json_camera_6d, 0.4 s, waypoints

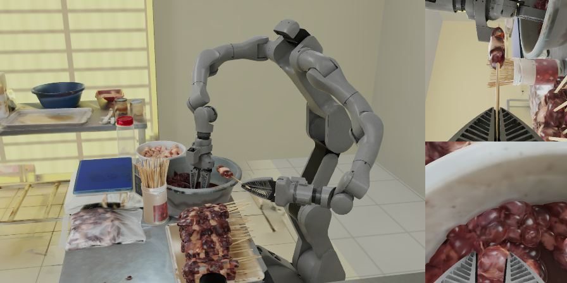R -59 218 1844, -9 98 20, -86 -18 49, 32. L 116 155 1557, -94 -11 33, 1 94 34, 2. Camera 905, 0 -94 -34
{"right": {"position": [-0.059, 0.218, 1.844], "rotation": [-0.510, 0.131, -0.850, -0.856, -0.177, 0.486], "gripper": 0.032}, "left": {"position": [0.116, 0.155, 1.557], "rotation": [0.347, -0.321, 0.881, 0.007, 0.940, 0.340], "gripper": 0.002}}

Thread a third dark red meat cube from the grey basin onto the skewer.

{"right": {"position": [-0.052, 0.163, 1.829], "rotation": [-0.349, 0.151, -0.925, -0.935, -0.119, 0.333], "gripper": 0.031}, "left": {"position": [0.116, 0.155, 1.557], "rotation": [0.347, -0.321, 0.881, 0.007, 0.940, 0.340], "gripper": 0.000}}
